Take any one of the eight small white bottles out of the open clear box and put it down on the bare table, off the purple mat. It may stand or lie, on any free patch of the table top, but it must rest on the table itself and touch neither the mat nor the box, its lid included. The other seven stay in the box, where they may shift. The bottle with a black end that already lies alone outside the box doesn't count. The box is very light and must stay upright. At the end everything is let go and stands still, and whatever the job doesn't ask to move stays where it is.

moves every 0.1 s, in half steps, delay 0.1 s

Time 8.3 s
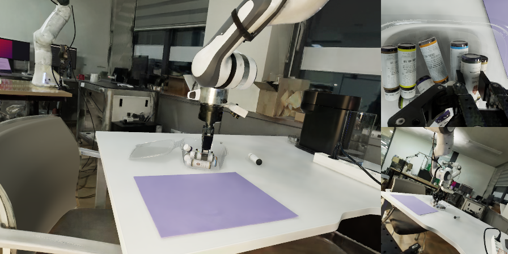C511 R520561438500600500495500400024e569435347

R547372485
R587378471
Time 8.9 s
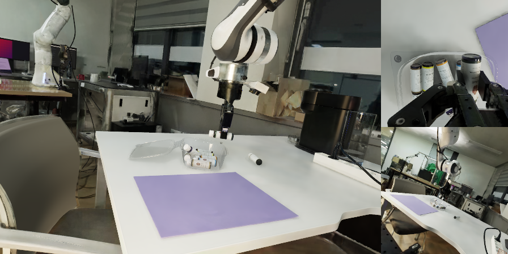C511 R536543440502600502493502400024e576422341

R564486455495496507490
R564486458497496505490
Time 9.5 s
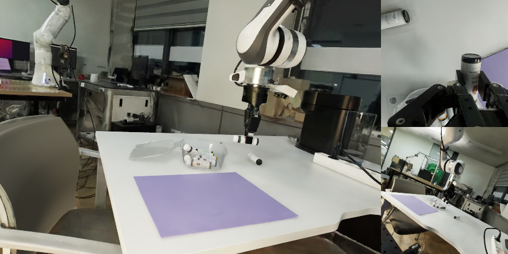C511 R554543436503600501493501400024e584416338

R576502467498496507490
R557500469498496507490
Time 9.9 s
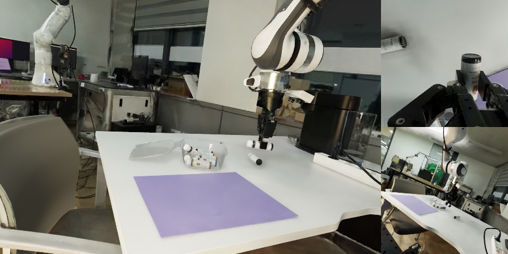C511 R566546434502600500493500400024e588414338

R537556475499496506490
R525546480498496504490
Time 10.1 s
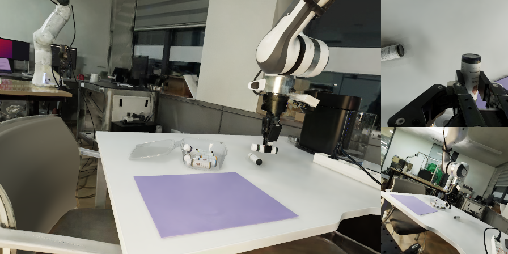C511 R569549433502600501493501400024e589415338

R514552489498496504490
R503550495
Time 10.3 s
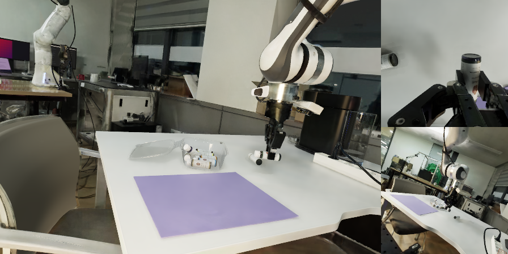C511 R571553431502600500493500400024e590416339

R497550497
R497548500
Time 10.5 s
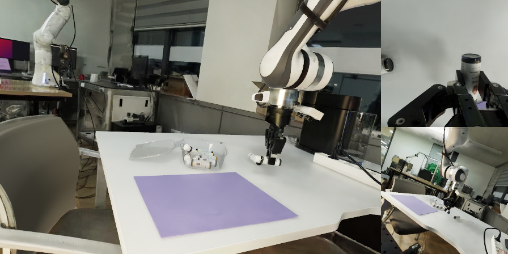C511 R571558430501600500493500400024e590418341

R498540501
R498532504
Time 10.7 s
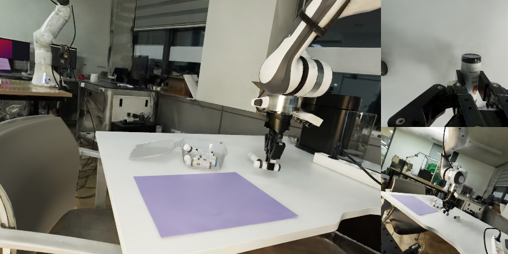C511 R571562430501600500493500400024e590420342

R498522507
R498518510
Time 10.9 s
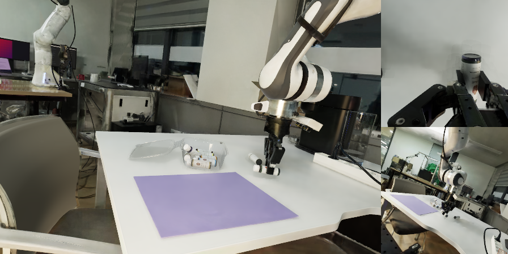C511 R571564429500600500493500400024e590421343

R498516510
R498516510
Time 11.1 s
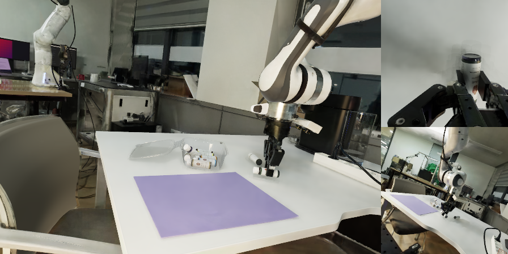C511 R571565429500600500493500400024e590422344

R498518510
R499512508
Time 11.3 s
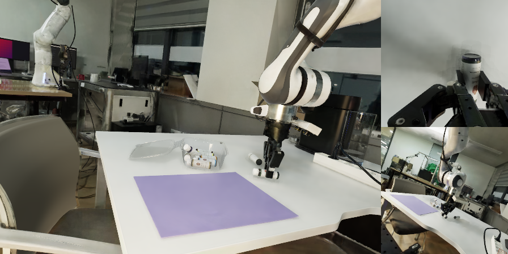C511 R571567429500600500493500400024e590423345

R498506510
R499504508
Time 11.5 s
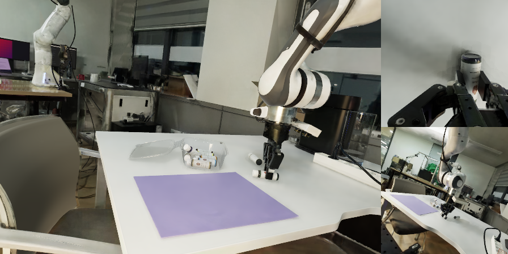C511 R571567429500600500493500400024e590423345

R499504508
R499504508
R499504508
R498504507
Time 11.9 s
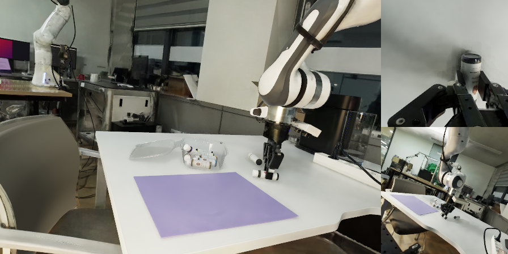C511 R571568430500600500494500400024e590424345

R499502506
R498502504
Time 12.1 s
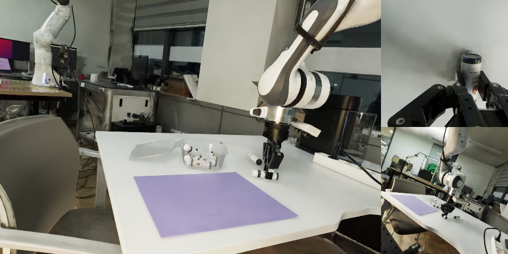C511 R571568430500600500495500400024e590424345

hold
hold
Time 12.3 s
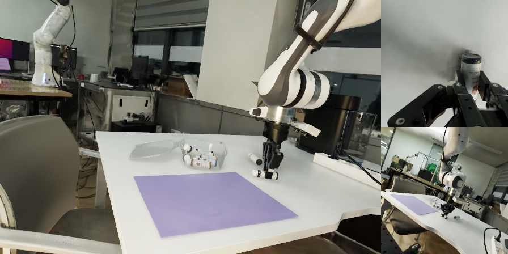C511 R571568431500600500495500400024e590424345

hold
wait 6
R499502498498502501540
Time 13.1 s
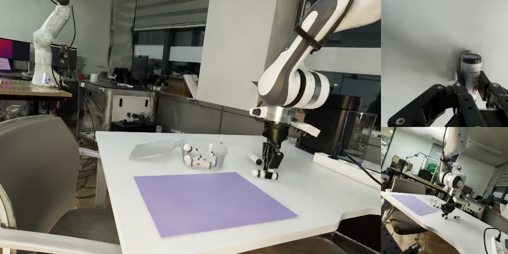C511 R571568431500600500495500400024e590424345

R499500498498502501540
R499496498498502501540
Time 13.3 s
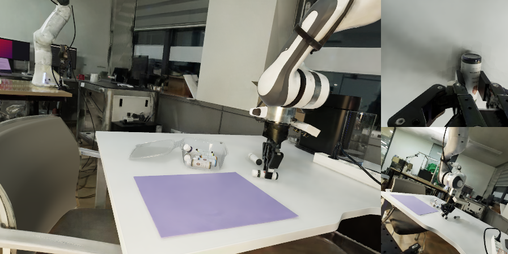C511 R571568431500600500495500400033e590425346

R500486497500502500540
R500450497500500500540
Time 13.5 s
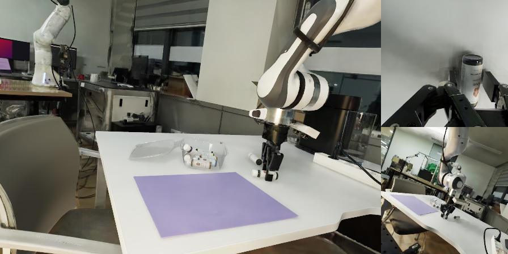C511 R571569431500600500495500400046e590425346

R499420496500500500538
R499388493500500500530
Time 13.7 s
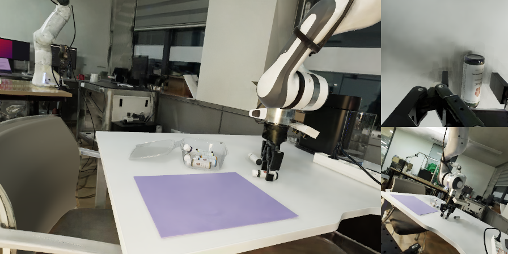C511 R571568432500600500495500400063e590425346

R500364487498500501521
R499386480498500501513
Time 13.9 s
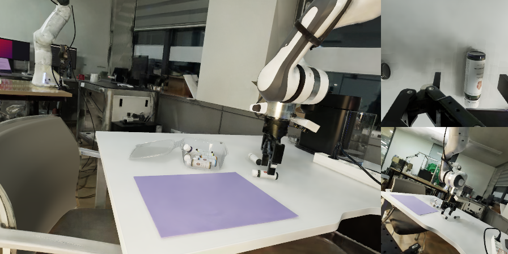C511 R571563433500600501495501400080e590422344

R500418474
R502454468
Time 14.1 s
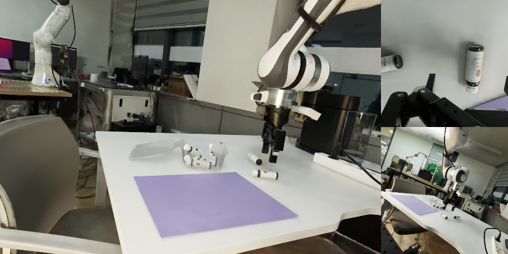C511 R571553435501600502495502400088e590418341

R503476466
R503484466
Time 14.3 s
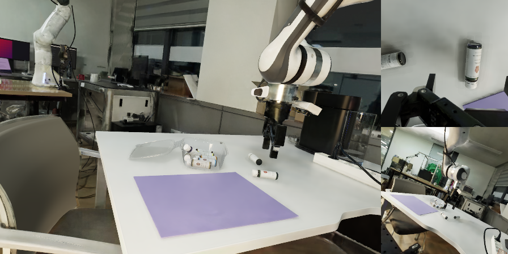C511 R571553434501600501495501400088e590417340

R504480471
R504478476
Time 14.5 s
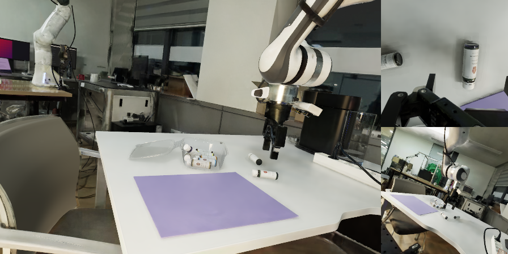C511 R571553433500600500495500400088e590416340

R503480482
R501486489
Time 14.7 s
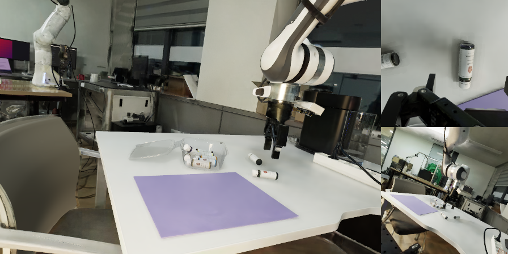C511 R571552432500600500495500400088e590415339

R499494493
hold
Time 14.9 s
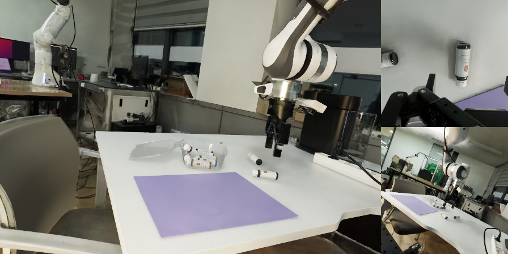C511 R571550430500600500495500400088e591414337

R500504503
R499506506
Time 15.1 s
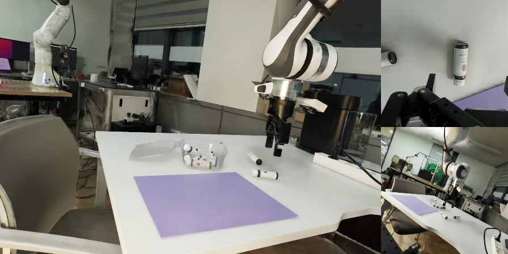C511 R571550430500600500495500400088e591414337

R499504506
R501504507
R501504507
R501504507
R499504506
R498504507
R498504507
R498504507
R499504506
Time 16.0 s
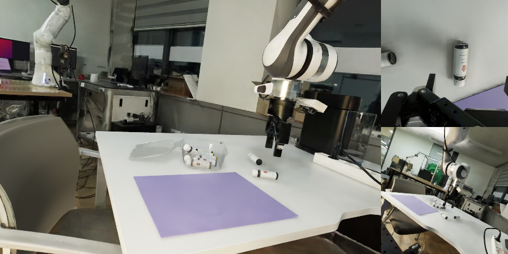C511 R571550430500600500495500400088e591414337

R500502503
hold
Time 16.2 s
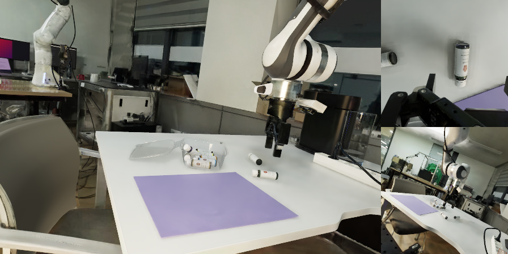C511 R571550430500600500495500400088e591414338

hold
hold
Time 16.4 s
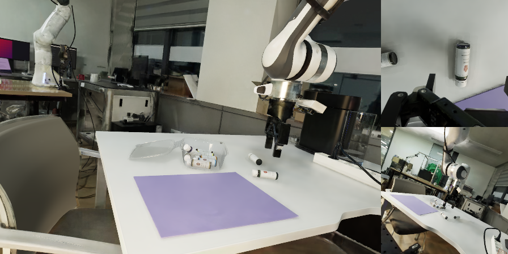C511 R571550431500600500495500400088e591414338

hold
hold
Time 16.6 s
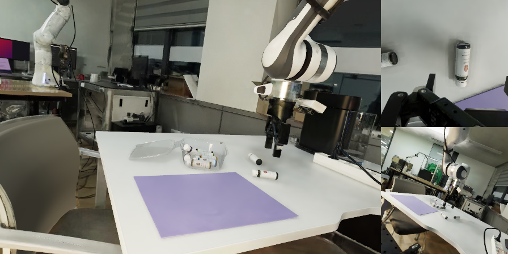C511 R571550431500600500495500400088e591414338

hold
hold
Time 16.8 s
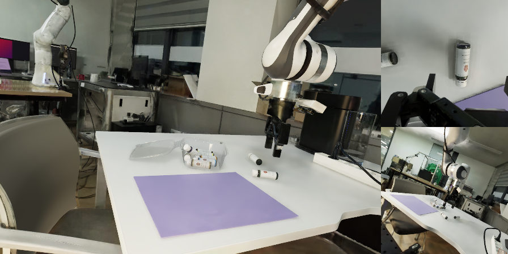C511 R571550431500600500495500400088e591414338

done
